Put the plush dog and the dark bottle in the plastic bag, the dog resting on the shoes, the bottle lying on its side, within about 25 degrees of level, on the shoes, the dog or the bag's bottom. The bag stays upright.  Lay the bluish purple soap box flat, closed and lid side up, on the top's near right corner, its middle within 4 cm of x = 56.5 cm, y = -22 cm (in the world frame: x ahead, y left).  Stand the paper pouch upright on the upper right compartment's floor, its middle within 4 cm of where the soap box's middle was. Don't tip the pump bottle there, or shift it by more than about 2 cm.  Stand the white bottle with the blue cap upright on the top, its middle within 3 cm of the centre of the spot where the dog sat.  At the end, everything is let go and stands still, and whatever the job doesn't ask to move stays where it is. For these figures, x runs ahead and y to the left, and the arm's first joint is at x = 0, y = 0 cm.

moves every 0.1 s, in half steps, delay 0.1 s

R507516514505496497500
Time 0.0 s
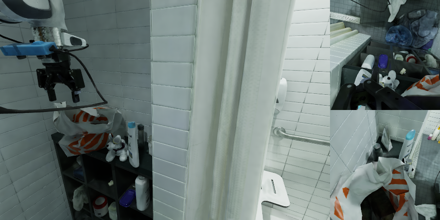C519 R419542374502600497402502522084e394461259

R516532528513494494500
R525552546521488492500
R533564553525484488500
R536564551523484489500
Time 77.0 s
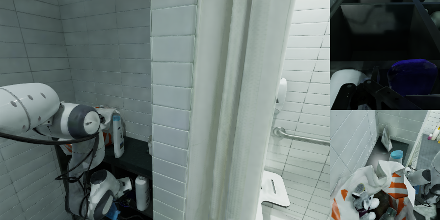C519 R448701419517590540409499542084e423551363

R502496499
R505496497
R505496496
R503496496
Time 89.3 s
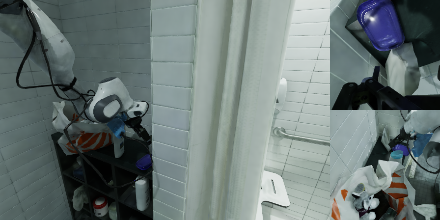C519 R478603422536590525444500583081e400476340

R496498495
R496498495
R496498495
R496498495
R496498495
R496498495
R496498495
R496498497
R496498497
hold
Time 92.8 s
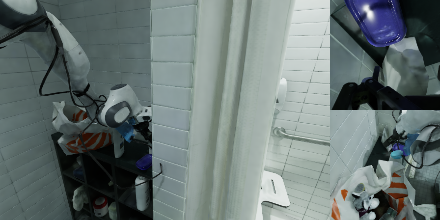C519 R485611429535590525442499582081e408483347

R512514507
R505508506
R500502504
R496498502
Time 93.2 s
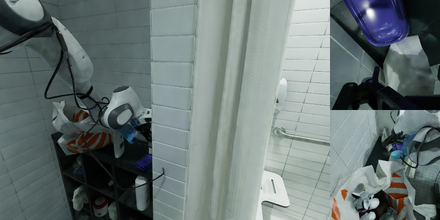C519 R487614430535590525443500582081e409486349

R496496497
R496496497
R497496495
R497496495
R497496495
R497496495
R497496495
R497496495
R497496495
R497496495
R497498495
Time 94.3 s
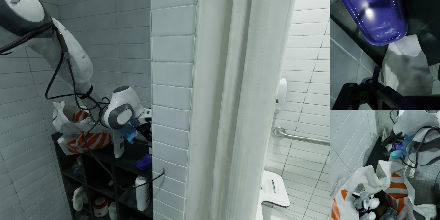C519 R487613431535590525443500582081e409486349

R497498495
R497500495
R498500496
hold
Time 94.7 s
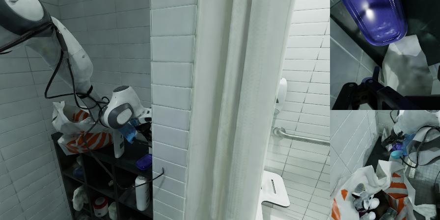C519 R487613430535590525443499582081e409485349

hold
hold
hold
R500500500500498500460
R500500500500498500460
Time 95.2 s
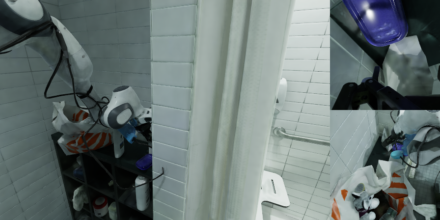C519 R487613430535590525443499582079e409485349

R500500500502498499460
R500500500502500499460
R499500503502500499460
R499500503502500499460
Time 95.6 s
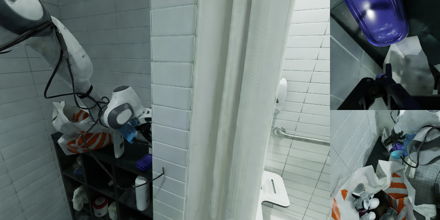C519 R487613430535590525442500582045e409485349

R499500503502500499460
R501500502502500499469
R501502502502500499478
R501502502502500499479
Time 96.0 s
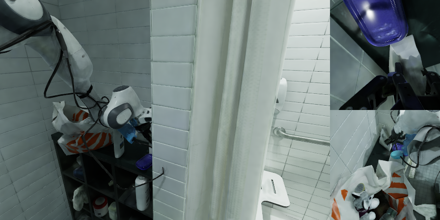C519 R487613430534590525442499582022e409485348

R501502502500500500479
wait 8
R501478502500496500490
R500454504
R496422500498488501490
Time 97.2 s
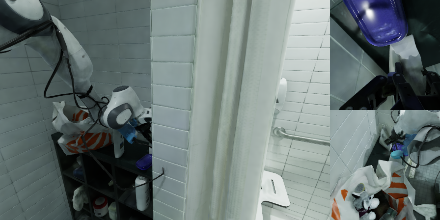C519 R487613430535590526442499581022e409484348

R491396495496484502490
R469404468490474507490
R448422443487466511490
R446450435486470509490
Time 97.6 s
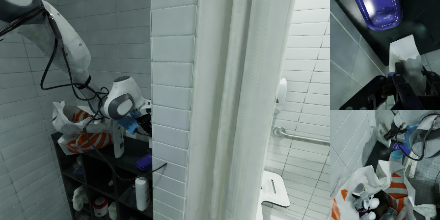C519 R486602431531591528435499576022e409479342

R439468425487468511490
R432478420486464511490
R435482425487466511490
R433482421489472510490
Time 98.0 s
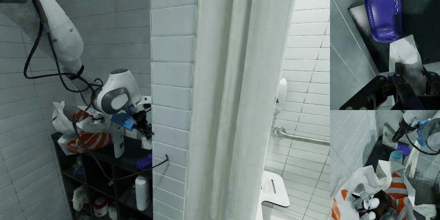C519 R478598423523594526423501564022e410471333

R431482418490478507490
R427486413492482506490
R440488427494488505490
R437492426495494504490
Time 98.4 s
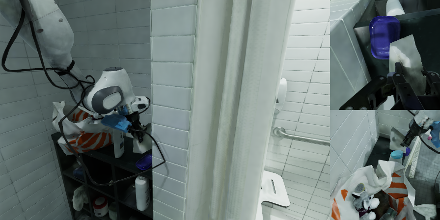C519 R470597413517596524417501555022e410465324

R435494425
R429498419
R443496432
R442506435503506501490
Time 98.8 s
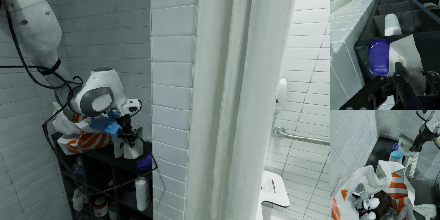C519 R461598404515596522414501552022e408462317

R442514435504508500490
R438524432504508500490
R449520445504508500490
R456536459504504503490
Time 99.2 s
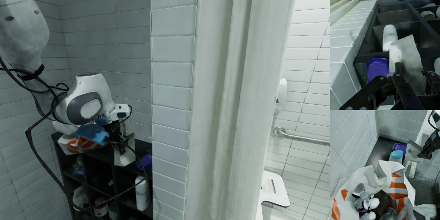C519 R453602395515596522415502552022e407460312

R462552472
R465570479503500501490
R481564485
R494578492499498498490
